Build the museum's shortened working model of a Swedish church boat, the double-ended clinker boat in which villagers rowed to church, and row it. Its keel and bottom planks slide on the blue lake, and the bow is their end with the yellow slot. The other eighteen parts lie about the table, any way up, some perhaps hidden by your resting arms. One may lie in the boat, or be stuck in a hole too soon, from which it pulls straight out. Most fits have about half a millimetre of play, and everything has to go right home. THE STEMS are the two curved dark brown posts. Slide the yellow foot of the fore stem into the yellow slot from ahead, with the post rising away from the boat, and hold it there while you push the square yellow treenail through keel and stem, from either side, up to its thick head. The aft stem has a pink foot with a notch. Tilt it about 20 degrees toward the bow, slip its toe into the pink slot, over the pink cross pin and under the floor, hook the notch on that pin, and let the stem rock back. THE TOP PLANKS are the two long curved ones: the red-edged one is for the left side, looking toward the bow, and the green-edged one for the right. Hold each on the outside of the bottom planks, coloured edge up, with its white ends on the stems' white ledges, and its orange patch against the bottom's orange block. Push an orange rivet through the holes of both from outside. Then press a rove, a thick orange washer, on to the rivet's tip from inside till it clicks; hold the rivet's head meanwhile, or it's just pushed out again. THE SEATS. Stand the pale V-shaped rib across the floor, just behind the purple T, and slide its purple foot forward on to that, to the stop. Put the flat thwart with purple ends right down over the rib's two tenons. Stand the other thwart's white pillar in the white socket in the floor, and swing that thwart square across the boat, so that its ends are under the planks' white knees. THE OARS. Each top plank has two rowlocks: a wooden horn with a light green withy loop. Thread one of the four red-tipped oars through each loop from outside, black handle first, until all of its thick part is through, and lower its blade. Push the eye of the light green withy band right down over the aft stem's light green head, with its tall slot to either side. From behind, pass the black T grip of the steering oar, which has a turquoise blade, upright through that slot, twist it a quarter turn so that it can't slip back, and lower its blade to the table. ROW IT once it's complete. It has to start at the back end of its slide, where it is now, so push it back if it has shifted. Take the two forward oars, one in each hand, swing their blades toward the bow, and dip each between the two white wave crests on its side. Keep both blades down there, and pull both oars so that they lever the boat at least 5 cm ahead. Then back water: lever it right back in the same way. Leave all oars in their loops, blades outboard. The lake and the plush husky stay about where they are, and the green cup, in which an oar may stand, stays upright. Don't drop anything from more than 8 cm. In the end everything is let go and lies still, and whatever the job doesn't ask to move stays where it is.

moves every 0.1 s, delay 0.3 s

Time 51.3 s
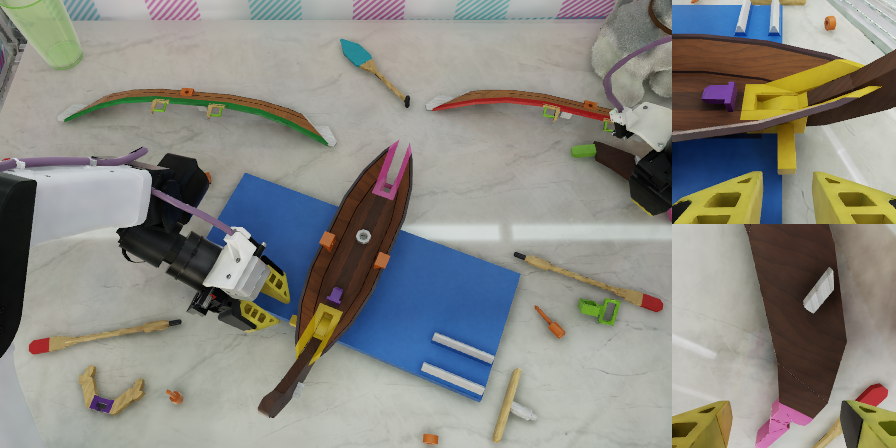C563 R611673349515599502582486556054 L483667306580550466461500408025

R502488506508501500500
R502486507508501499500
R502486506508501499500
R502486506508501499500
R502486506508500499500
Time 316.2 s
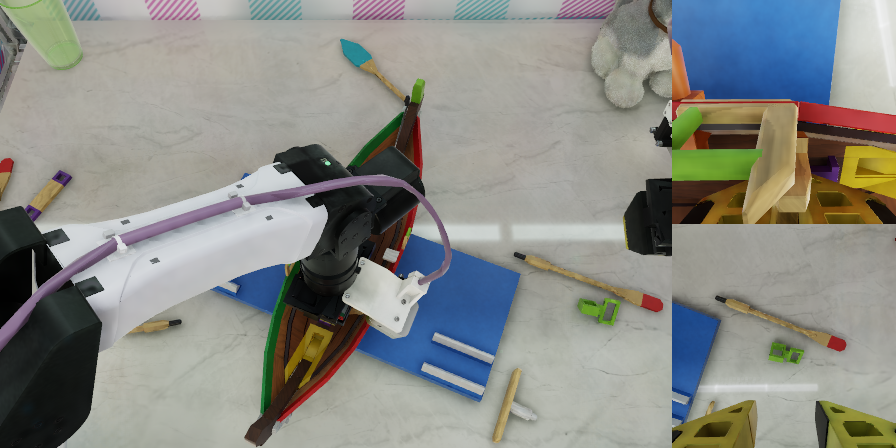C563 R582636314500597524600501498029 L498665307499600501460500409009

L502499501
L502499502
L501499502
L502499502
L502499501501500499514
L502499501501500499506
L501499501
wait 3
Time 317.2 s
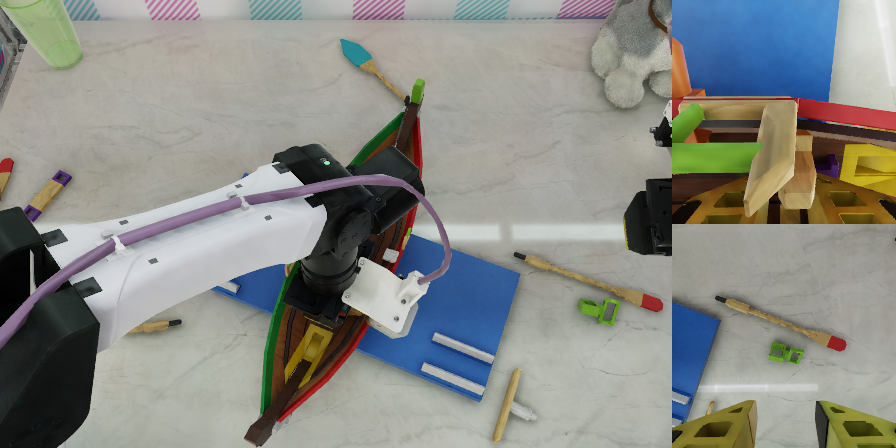C563 R582636314500597524600501498029 L498665307499600501460501409017

hold
L501499501
L501498500
L501498499
L500498498
L500498497
L500498497
L501499497
L502499497
L503499498
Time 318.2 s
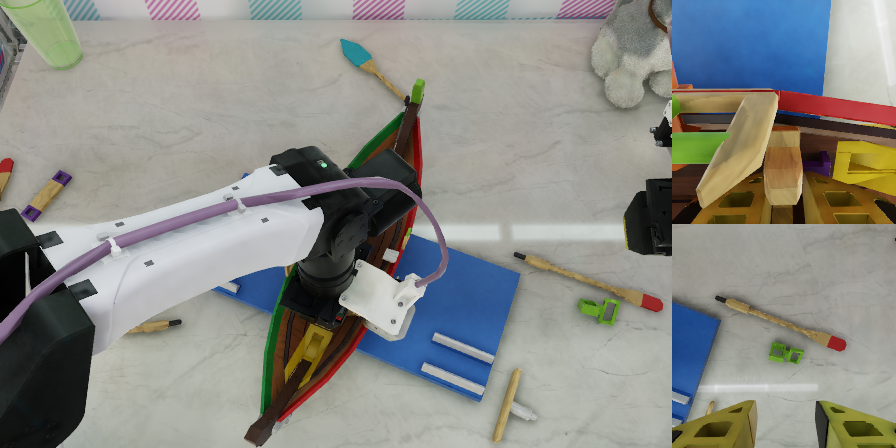C563 R582636314500597524600501498029 L497665307498600501460500409015

L504498499
L505498500
L506498501
L506499501
L506498501
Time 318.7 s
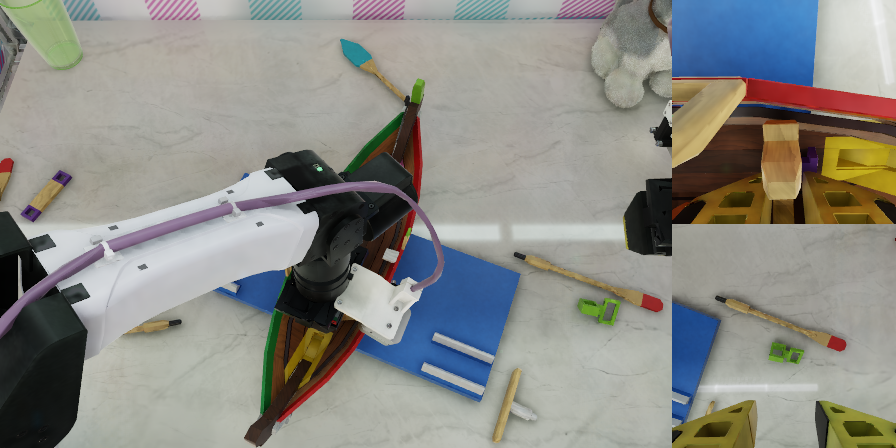C563 R582636314500597524600501498029 L496665305498600500460499409015

L505498501
L504499502
L503498503
L502499502
L502499502
L501499501
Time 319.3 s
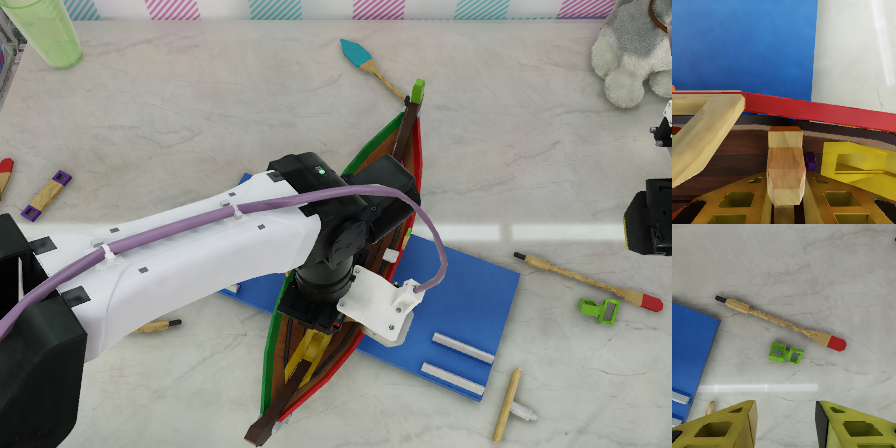C563 R582636314500597524600501498029 L497665305498600501460500408015

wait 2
L500499499
L500500497
L499500495
L497501494
L495503493
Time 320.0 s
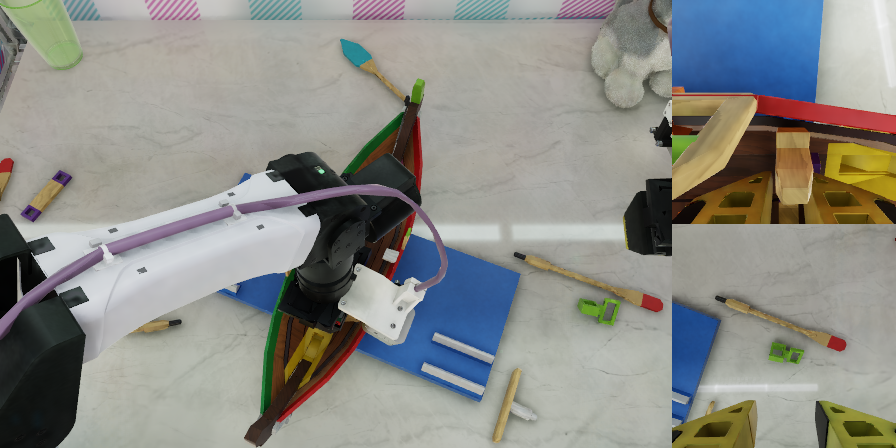C563 R582636314500597524600501498029 L498665305499600501460501408015

L494504492
L496504494
L497503496
L497503497
L497503498
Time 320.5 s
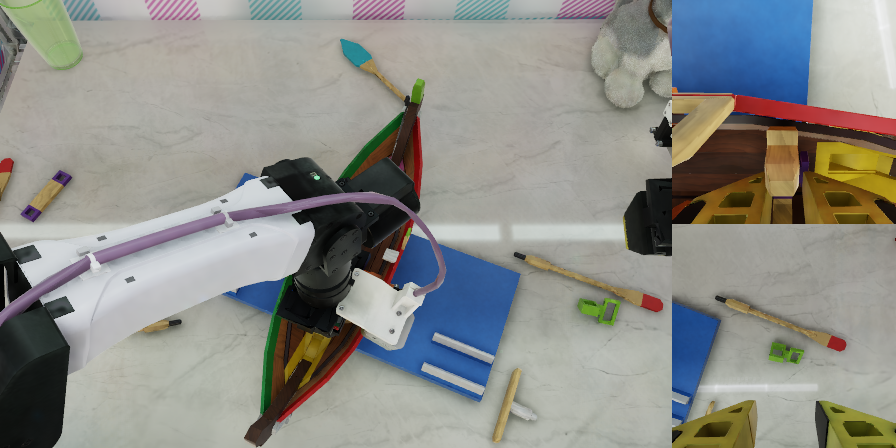C563 R582636314500597524600501498029 L497664304500600502460502408015

L497503498
L497504498
L497503498
L498502499
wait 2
L499501499500500501515
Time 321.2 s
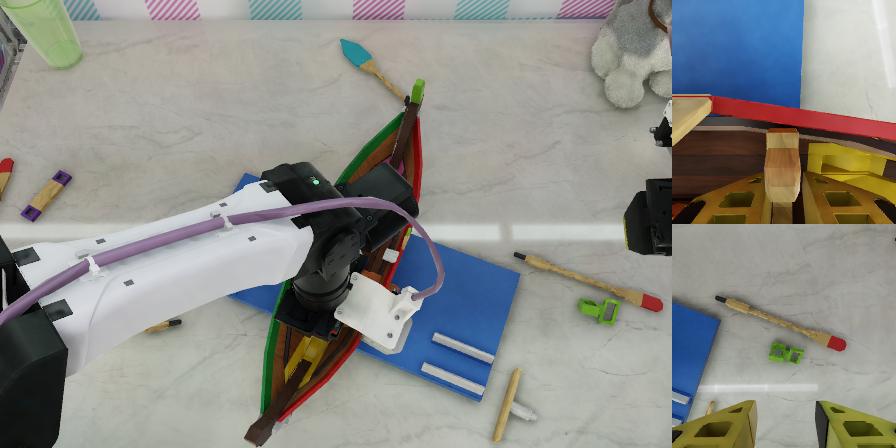C563 R582636314500597524600501498029 L497664303500600502460501408015

L499501500500500501515
L499501500500501501508
hold
hold
hold
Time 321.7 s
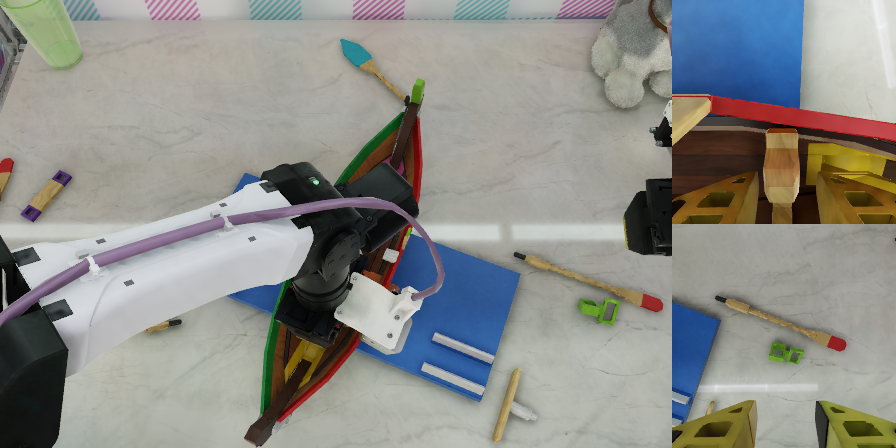C563 R582636314500597524600501498029 L497665303500600502460501408029

L497493498499501502500
L494485497498501503500
L494476498498500503500
L497469501
L501469504501500499500
L501472504502500499500
L500480503
L499485502
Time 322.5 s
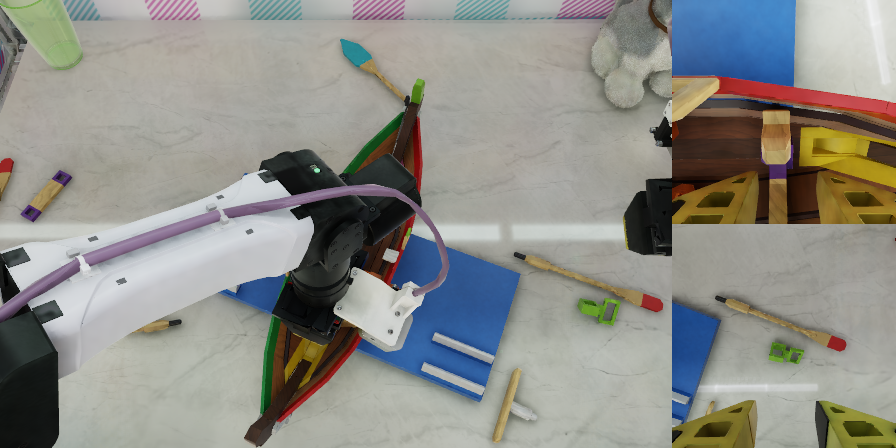C563 R582636314500597524600501498029 L496660303498600500460499408029

L498489502
L498490502
L499490502
L500490503
L500492503
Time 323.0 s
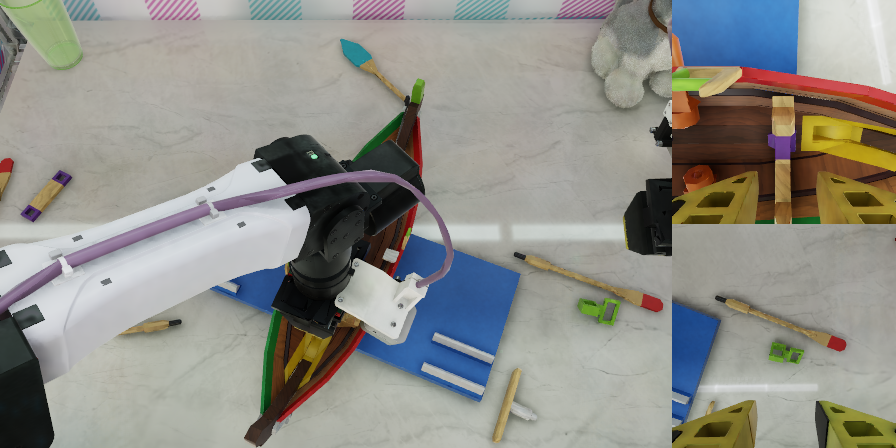C563 R582636314500597524600501498029 L497656303498600501460500408029

L499494503
L498497501
L498500501
hold
hold
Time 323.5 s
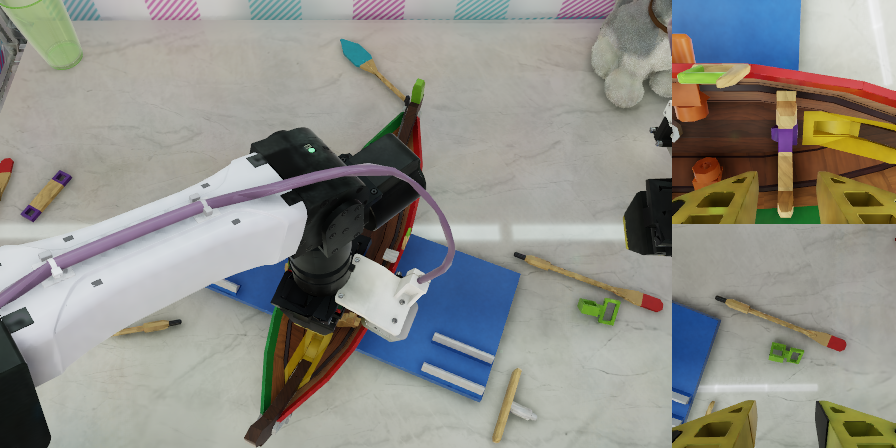C563 R582636314500597524600501498029 L497654303499600501460501408029

hold
L492490501499494501500
L484479501498487502500
L466472511499479501515
L449470521500472500515
L432480528499469500508
L427490530499469500500
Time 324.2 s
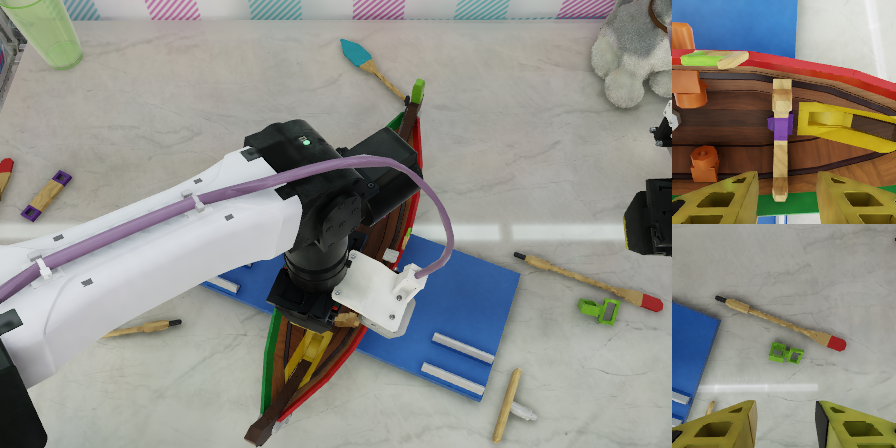C563 R582636314500597524600501498029 L496652303498600501462500408029

L425502528498471501500
L424511526497472501500
L425516526496473501500
L426517528497474500500
L428519530498475500500
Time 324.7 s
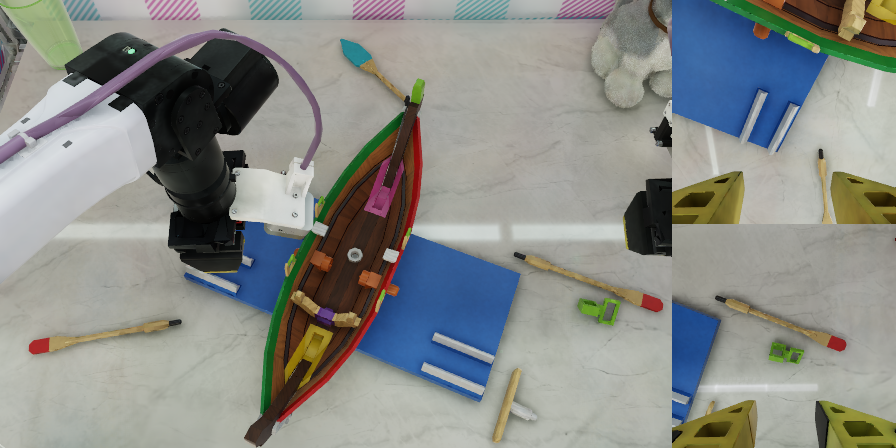C563 R582636314500597524600501498029 L468641319500600504505504400044

L430524532498476500500
L431530536498476500500
L431532541500475499500
L431534542501474499500
L431536542501473499500
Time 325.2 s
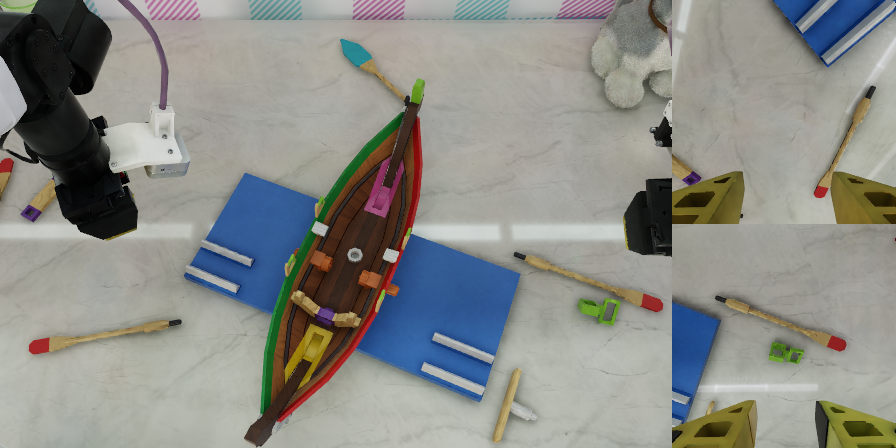C563 R582636314500597524600501498029 L435644330498600501544502410044

L434542541502472499500
L437547539502471499500
L450549532501474499500
L461549528501476499500
L479544518500483498500
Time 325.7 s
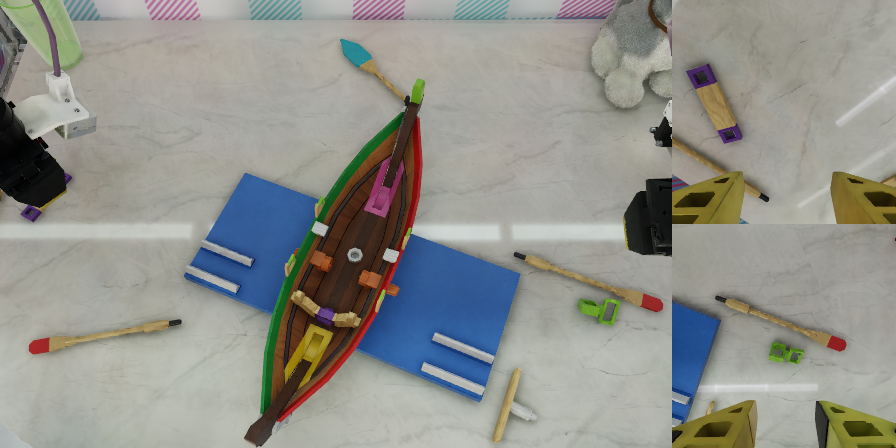C563 R582636314500597524600501498029 L409653343497600501570502429044

L489540510499488498500
L496530507500493498500
L498525505500495498500
L498523503499496498500
L499524501498497498500
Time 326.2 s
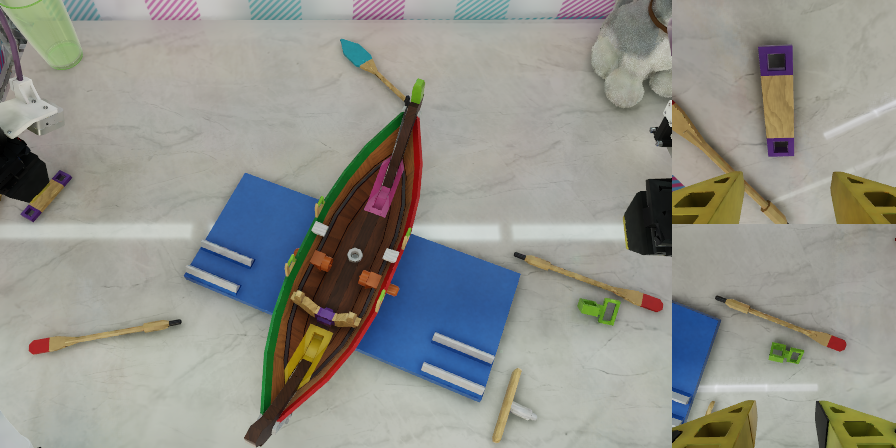C563 R582636314500597524600501498029 L394665350497600500586502449044

L500524500497497498500
L500523500497497498500
L500521499497498498500
L500514498498498498500
L501506499
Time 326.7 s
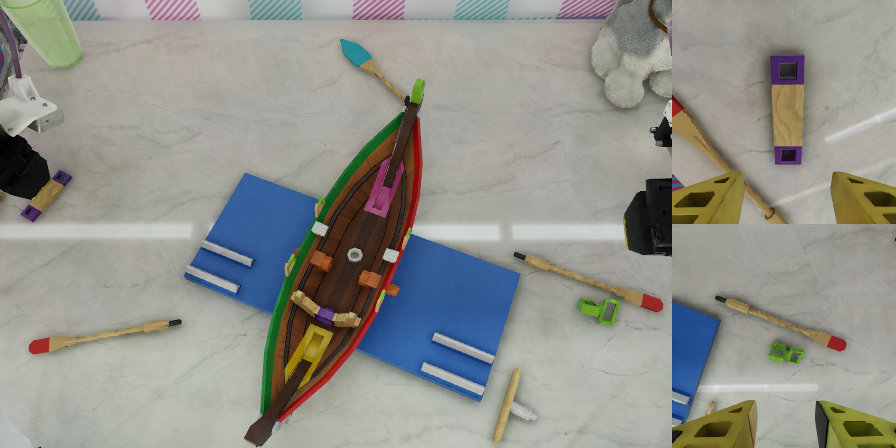C563 R582636314500597524600501498029 L394667352497600501587504451044

L501501500
L502500500
L502500500
L502500499
hold
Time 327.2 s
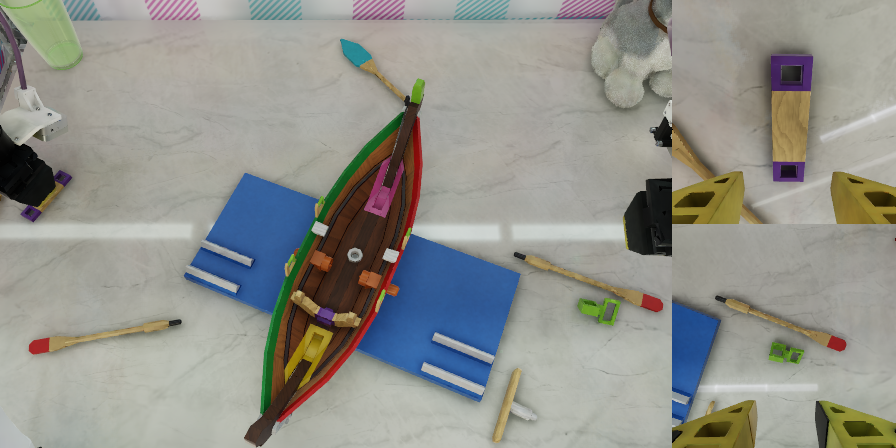C563 R582636314500597524600501498029 L393671351497600499588502453044

hold
hold
hold
hold
L500506502501501500500
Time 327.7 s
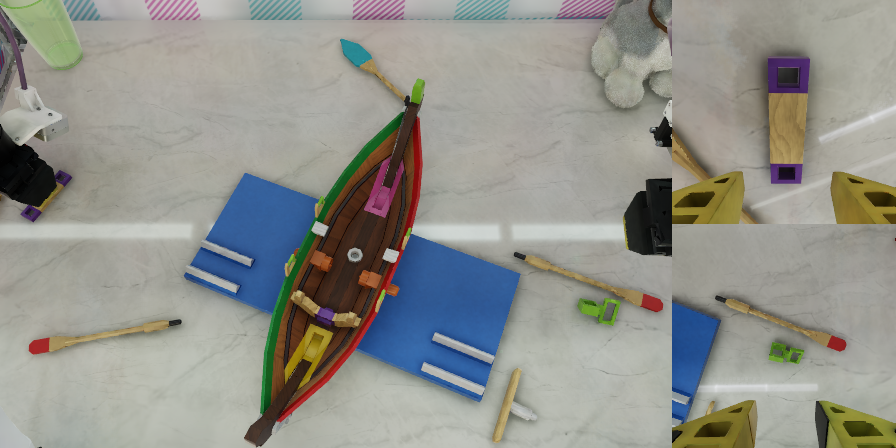C563 R582636314500597524600501498029 L393671351498600499588501453044

L499511503
L498513505502502501500
L497513506503502501500
L497510506503502501500
L498509504
L498508503501502501500
L499509500499502500500
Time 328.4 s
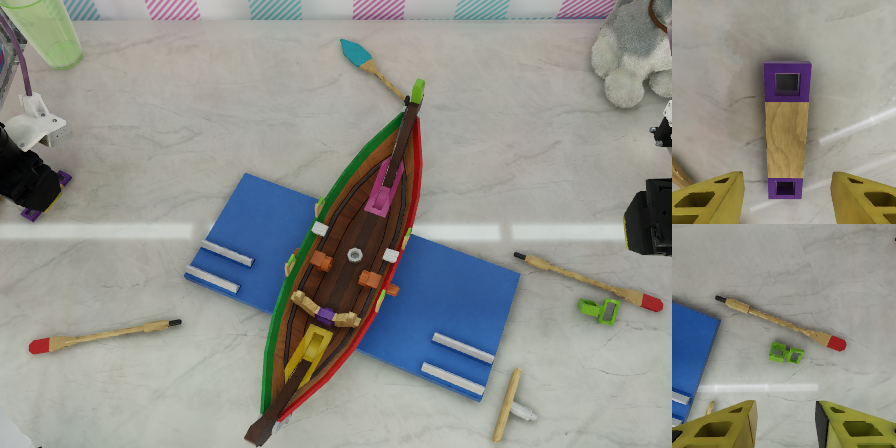C563 R582636314500597524600501498029 L394675351498600500588501453044

L499509500
L500508500
L499506500
L499503501
L499502502
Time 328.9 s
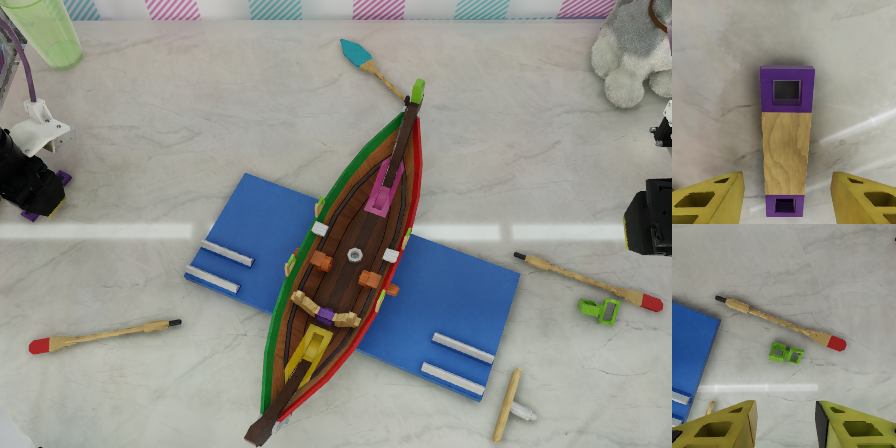C563 R582636314500597524600501498029 L394678351499600500588501453044

L499502502
L499502502
L499502501
hold
hold
hold
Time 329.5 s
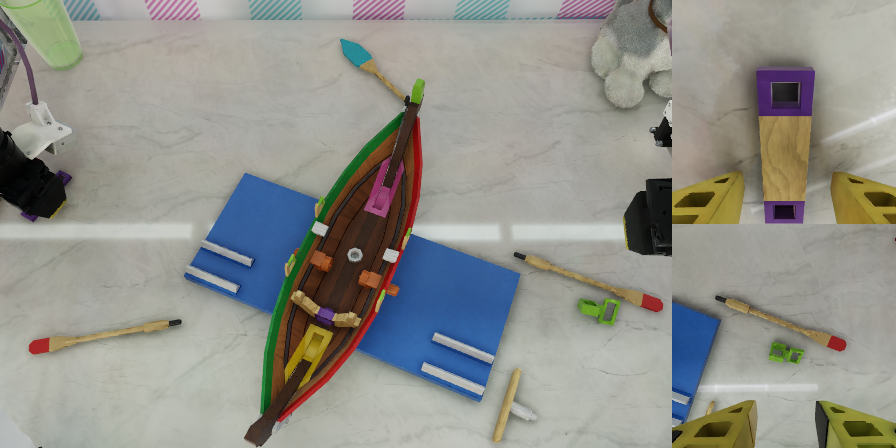C563 R582636314500597524600501498029 L394678351499600500588501452044

hold
hold
L500500499499499500460
L500500500499499500460
L500500500499499500478
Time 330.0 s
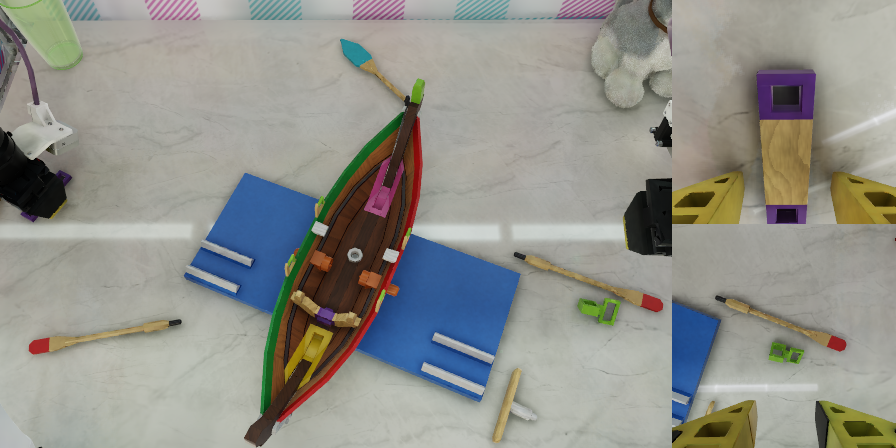C563 R582636314500597524600501498029 L393679351498600500587501451044

L500499499499499500481
L500499499499499500481
L500500499499500500481
hold
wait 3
R495495497498492502500 L502488495498501499490
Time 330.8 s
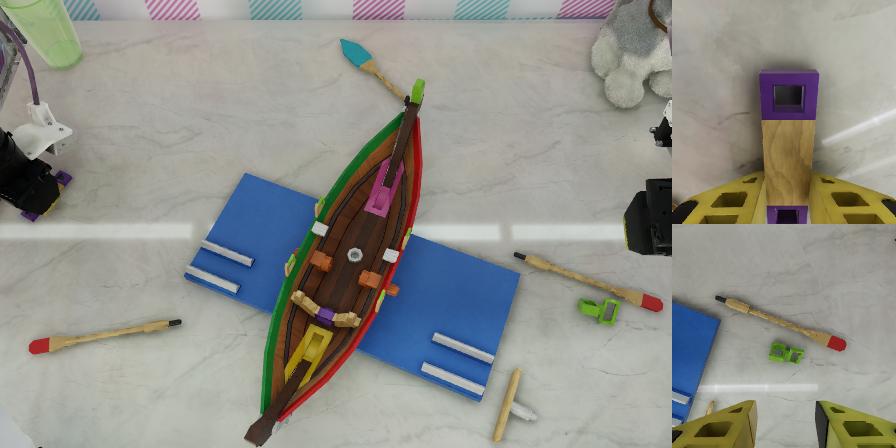C563 R582636314500597524600501498029 L393679351498600500587501451020

R489490494496483505500 L503477491496502499490
R475484500496473508500 L511462490497509499490
R462482508496466510500 L518450491500517500490
R449487515497462511500 L535443486502524500490
R439492517497458513500 L551433483505529501490
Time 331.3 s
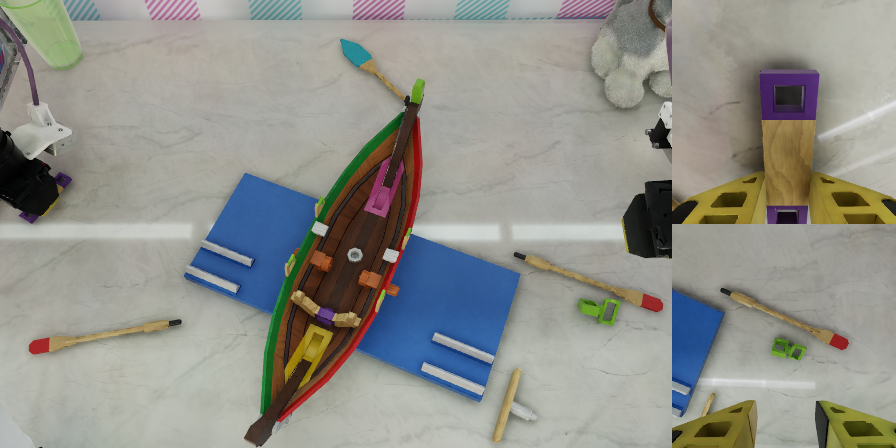C563 R580635313497598522600502506029 L394677350500600496587499451020

R433497518497457514500 L565432477507531501490
R432499519498457515500 L571441469505531501490
R429502519498458516500 L570454464503529500490
R427504518499458517500 L569463464502528500490
R426507517499458519500 L569467463502527500490
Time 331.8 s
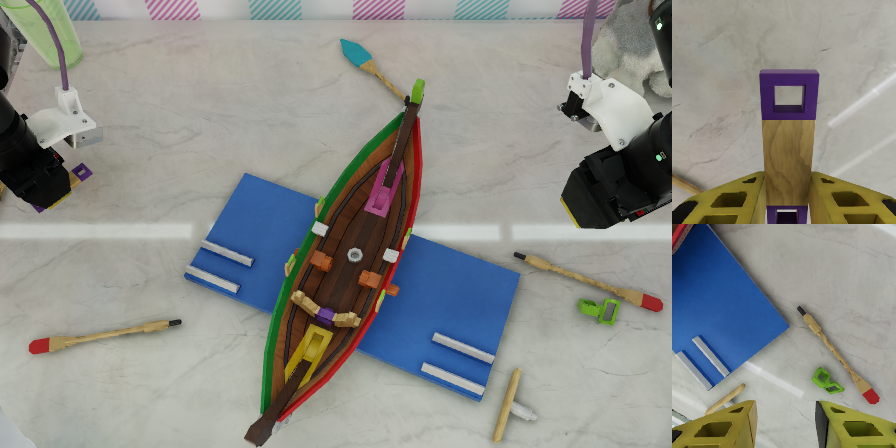C563 R564631321479597513588513546029 L407663345499600496573498432020

R426509515499458520500 L569469463502527500490
R430512513499461520500 L569470462503527500490
R434515510499464519500 L568473462503526500490
R446516504498470517500 L568476461503526500490
R455516501498475515500 L567479462503526499490
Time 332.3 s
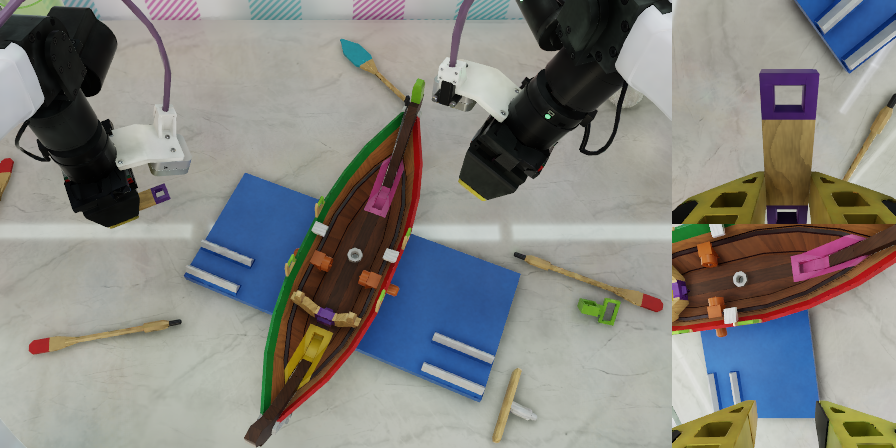C563 R534636333459591495545525585029 L439650332499600497539498408020

R470513496497482511500 L567483463504527499490
R479510495497488508500 L567485465505527498490
R487505493496493506500 L567489470506527497490
R491501493496496505500 L566493475507528496490
R492500494496497504500 L554504484506525496490
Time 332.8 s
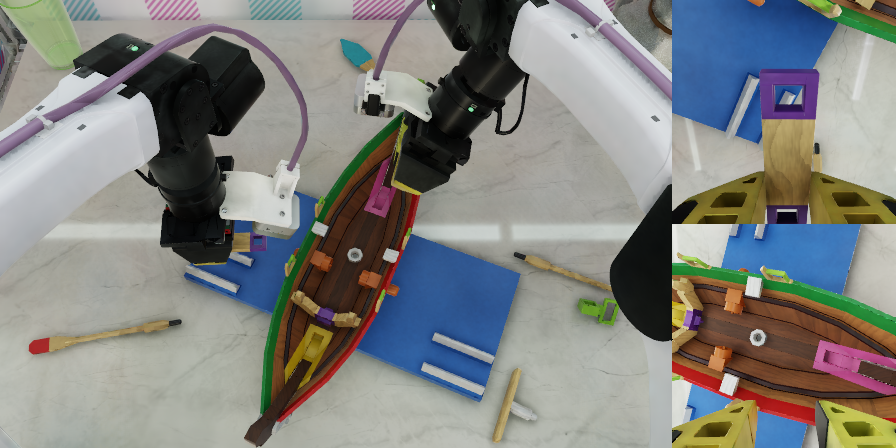C563 R517644338451585481512528595029 L469646317498600497500497400020

R493500494496498504500 L544514490505523496490
R493500494496498504500 L527516497504517497490
R493501494496498503500 L515515499504512498490
R494501495496498503500 L507509500503508498490
R496502496497499502500 L505504500503505498490
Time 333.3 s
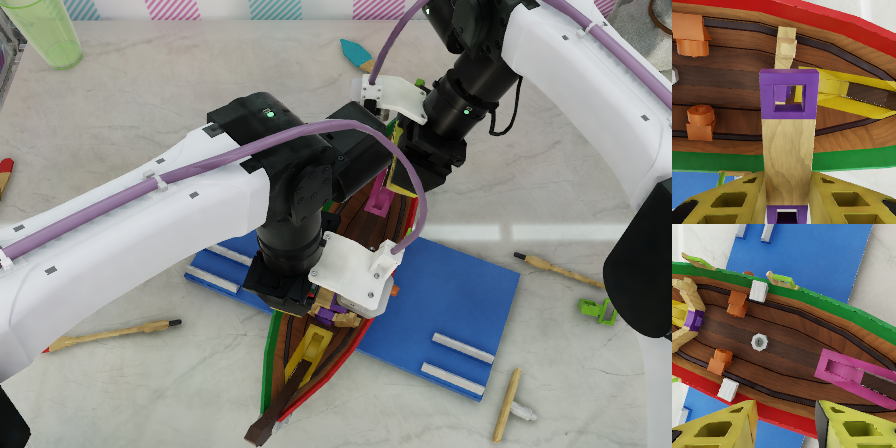C563 R515644338450584479508528596029 L491649305498600498467498406020

R498500497 L505500501504504497490
L505499501504503498490
L504499500503503498490
L504498500503503498490
L503498500503503498490
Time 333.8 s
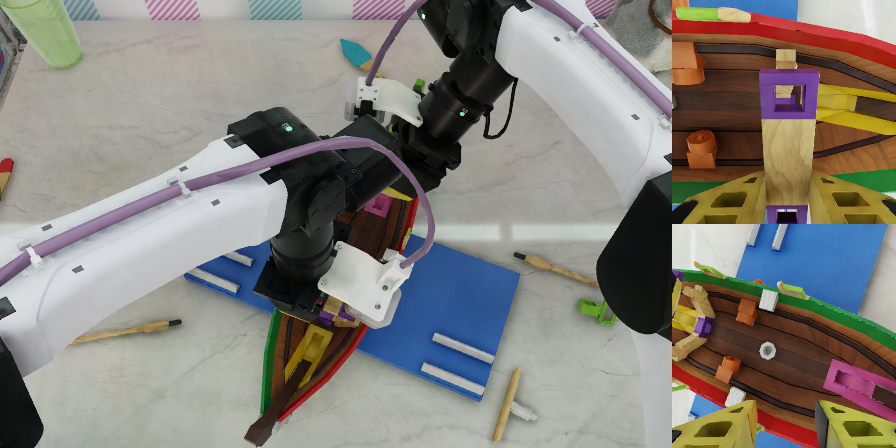C563 R514645337448582476505531595029 L493652305498600498462498407020

L502497501503502498490
L501495502503501498490
L500494502
L500493501
L500494500
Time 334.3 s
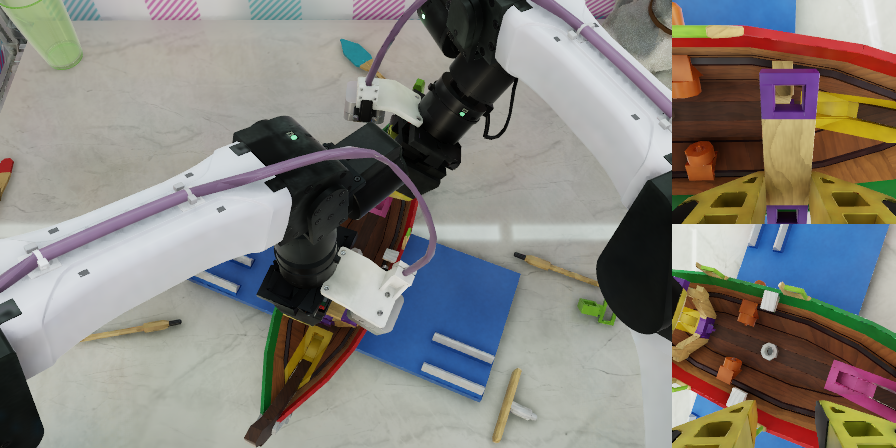C563 R514645336447581476505532595029 L494654305499600499460499408020

L500496500
hold
hold
hold
hold
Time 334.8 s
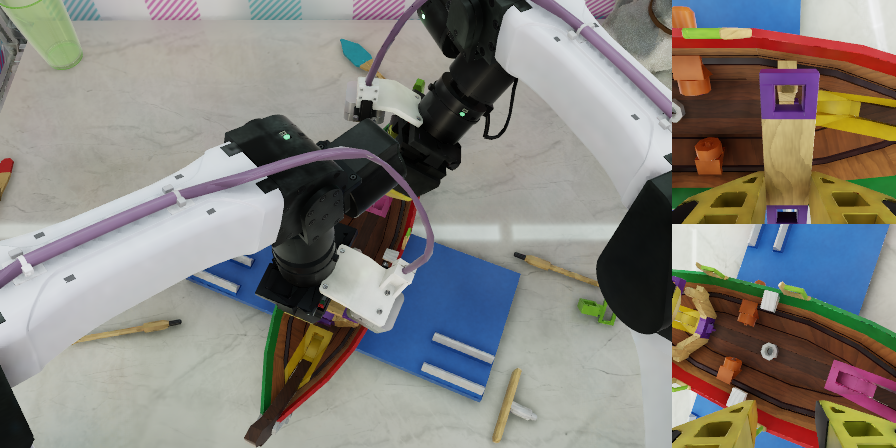C563 R514645336447581476505532595029 L494652305501600501459501409020

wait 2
L500503501
L500506502
L500506502
L499508501
L498509500
L498508500
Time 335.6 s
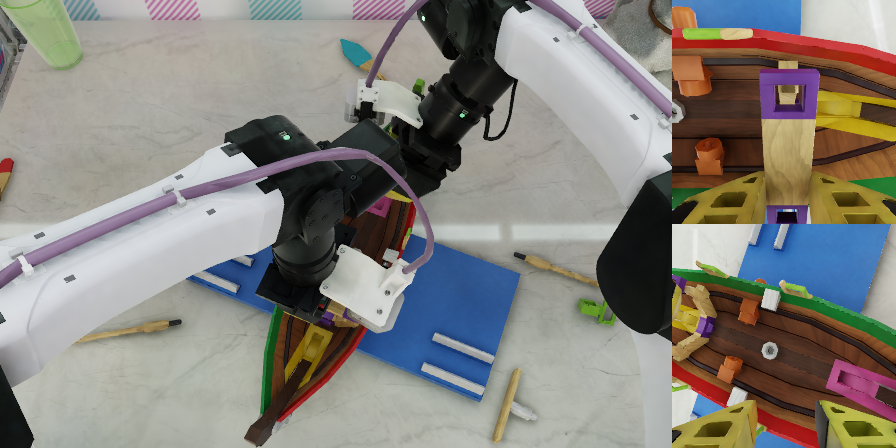C563 R514645336448581475505532595029 L494652305501600501459502409020

L499505501
L501502502
L500502502
L500502502
L499502501
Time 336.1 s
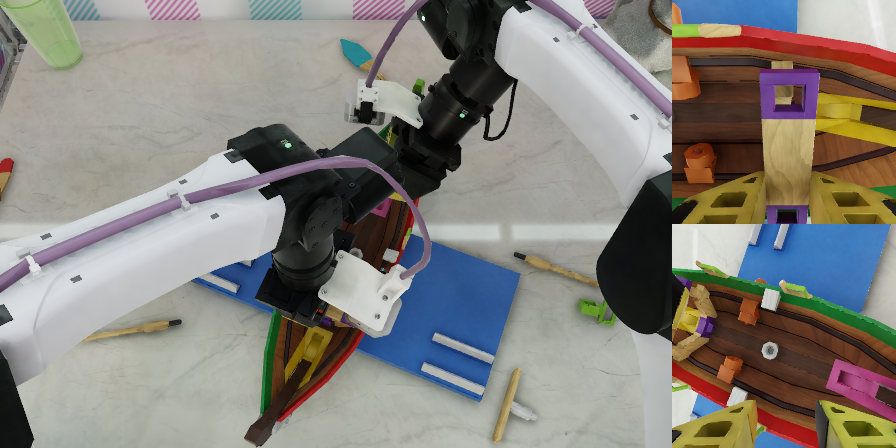C563 R514645336448581475505532595029 L493655305500600501459501409020

hold
hold
hold
hold
hold
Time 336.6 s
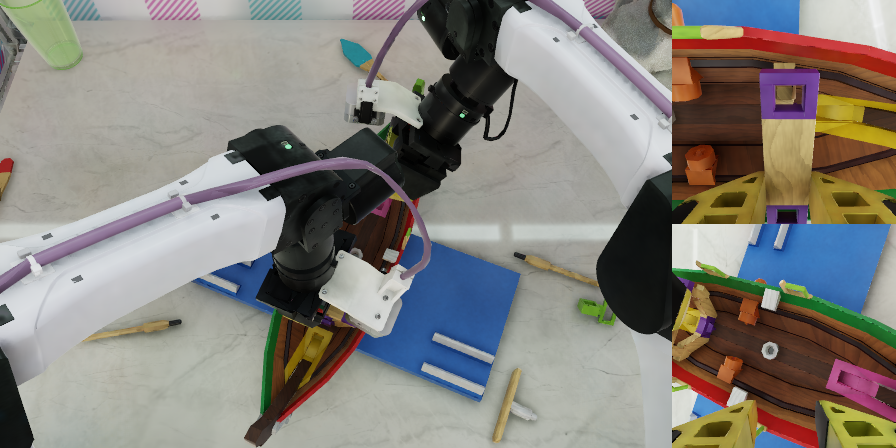C563 R514645336448581475505532595029 L494655305501600501459501409020

L500500501500500501490
L499500502
L499500502
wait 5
L500502500
L500505500
L500505500
L500505500
L500505500
L500505500
L500505500
L500505500
L499505499
L499505499
L499504499
L499502499
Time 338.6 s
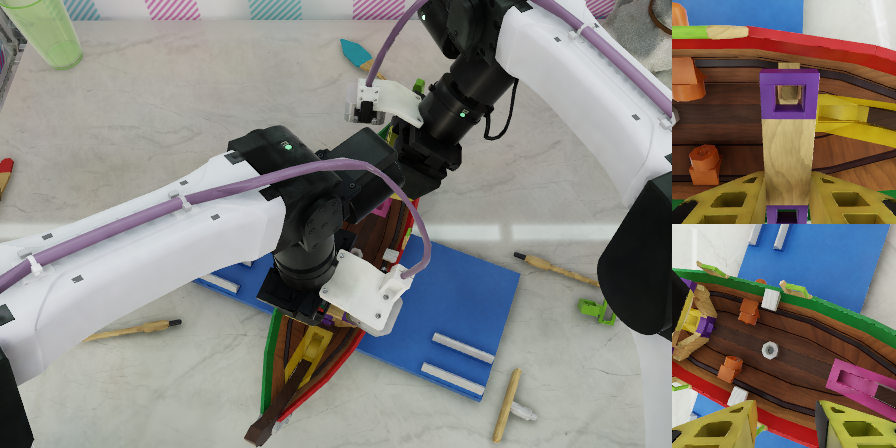C563 R514645336448582476505532595029 L494655305501600502459502409020

L499501500
hold
hold
hold
L501502501
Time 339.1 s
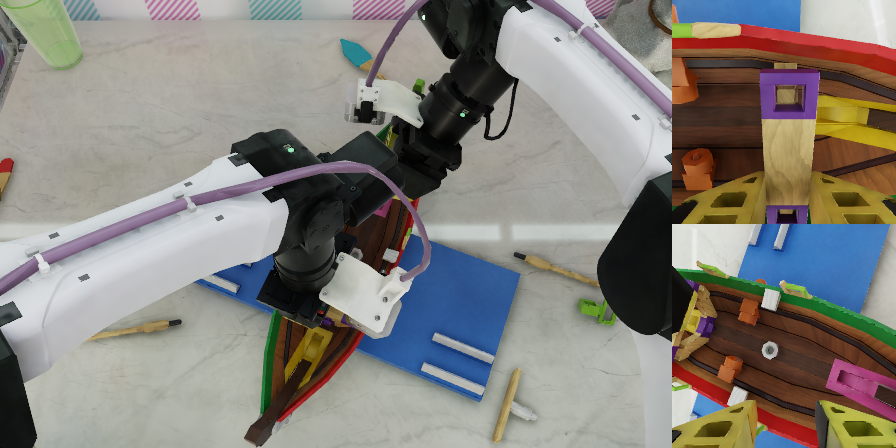C563 R514645336448582476505532595029 L493656305500600501459501409020

L502505501501499499490
L502506501
L501507500500499500490
L500506500
L500505500
L500504500
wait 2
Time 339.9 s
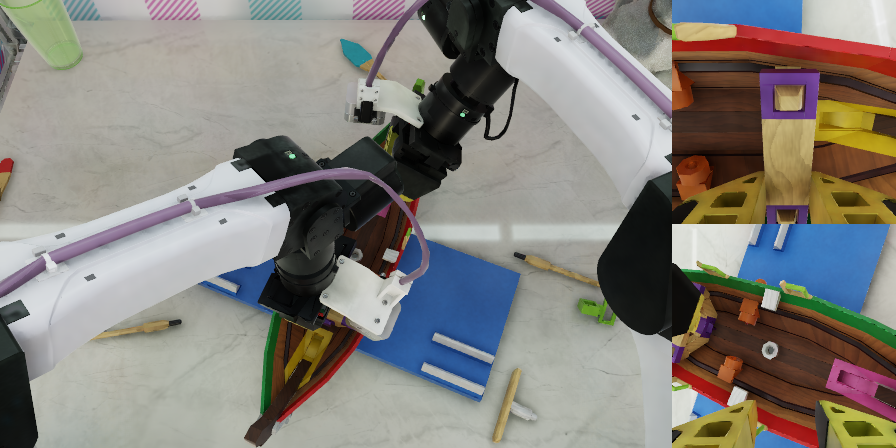C563 R514645336448582476505532595029 L493659305500600501459501409020

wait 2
L500501499499499501515
L500501499499500501515
L500501499499500501513
hold
L500497500
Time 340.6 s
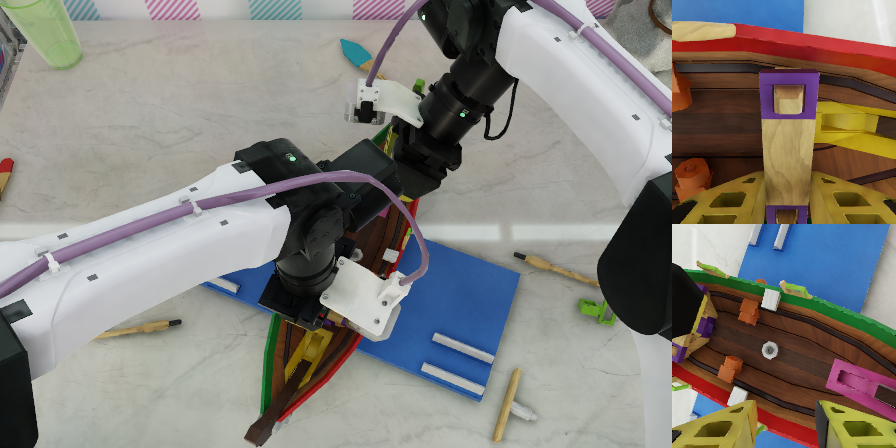C563 R514645336448582476505532595029 L493659305500600502459502409027

L500497500
L500497500
L500497500
L500497500
L500497500
L500497500
L501497501
L501497501
L501498500
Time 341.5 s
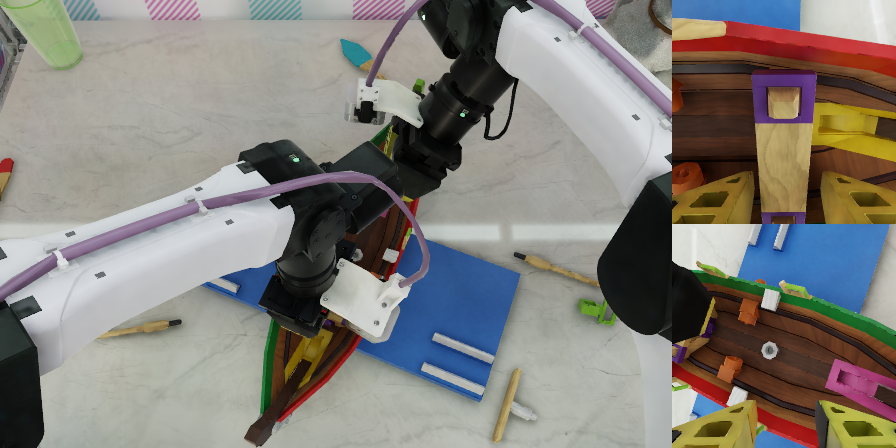C563 R514645336448582476505532595029 L493660305499600501459500409034

hold
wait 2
R505496499496508496500 L497492498
R510492498491516491500 L495484495499500502500
R519492493487526487492 L499478497500500500500
R526491487485533485492 L503473501
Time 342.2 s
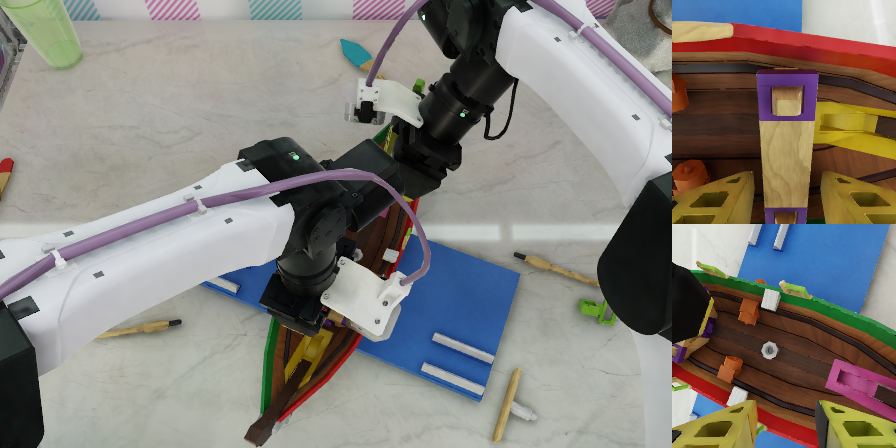C563 R514645336448582476506532595029 L493659305499600501459500409034

R534496476483538483495 L502480501
R537501475484541483500 L499488500
R540510474484543482500 L497495497
R540517474485544482500 L497496498
R540522472485545482500 L499496498
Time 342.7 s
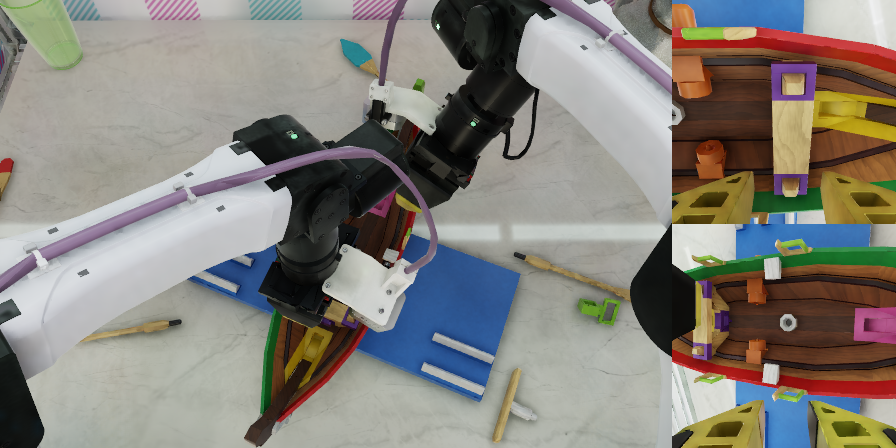C563 R521643328454585477538543582021 L494653306499600501459501409034

R539523471486545482500 L499496499
R538525471488545482500 L500497499
R538527471489546482500 L500497500
R537530471489546482500 L500497500
R536531472490546482500 L500497500
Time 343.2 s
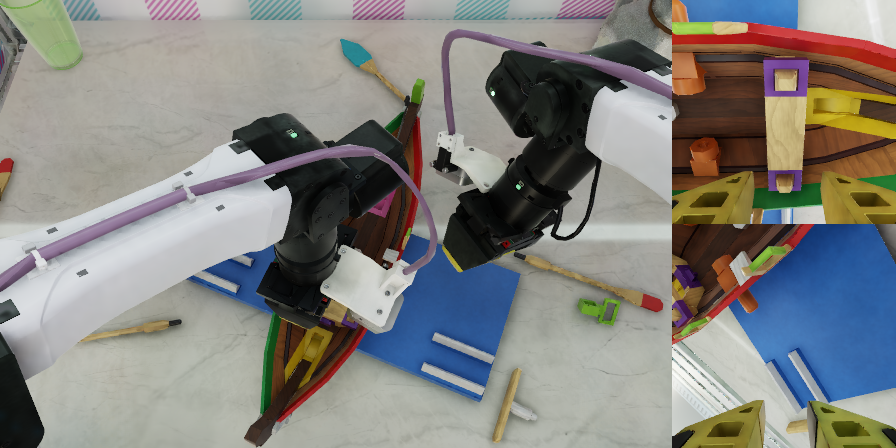C563 R536650311462590478580544541020 L493653305498600500459499409034

R531533475491544483500 L500497500
R528533477492542483500
R520530483494535486500
R514527487495529488500
R509521493497519491500
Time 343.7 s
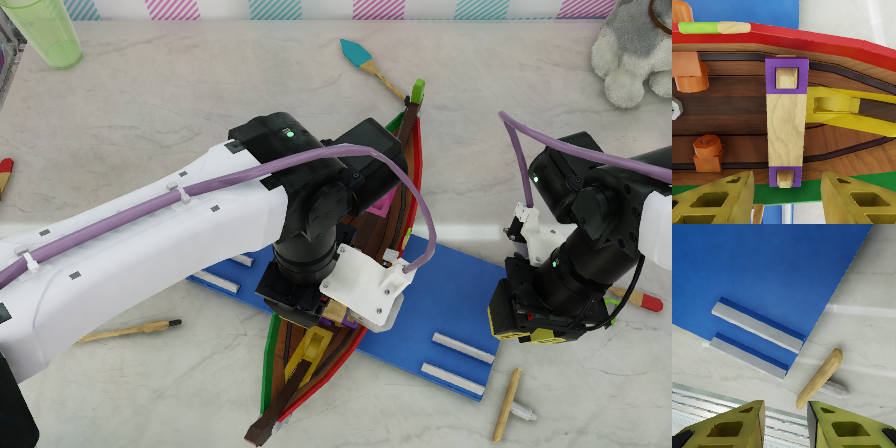C563 R549661294471594481595527488020 L493652305499600501459500409034

R506516495497512493500
R504509499499507495500
R503506500499504496500
R503504500499503497500
R503503500499502497500
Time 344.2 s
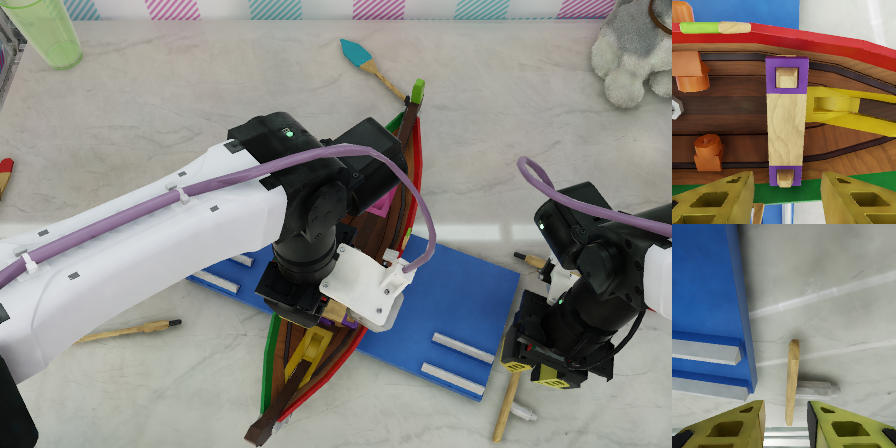C563 R553669287475595481591517462020 L493652305499600501459500409034

R504503499499502497500
R504503499498501497500
R503503499498501497500
R503503499
R502502498
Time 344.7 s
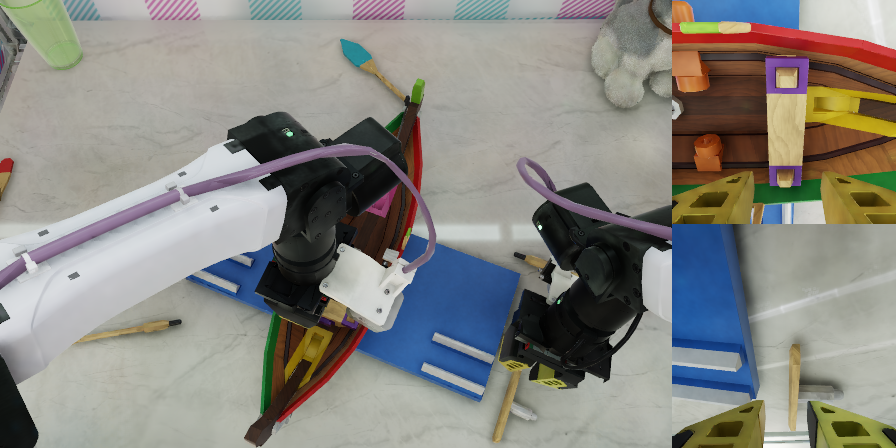C563 R553670287475595483590516459020 L493652305499600501459500409034

R501502498
R501502498
hold
hold
hold
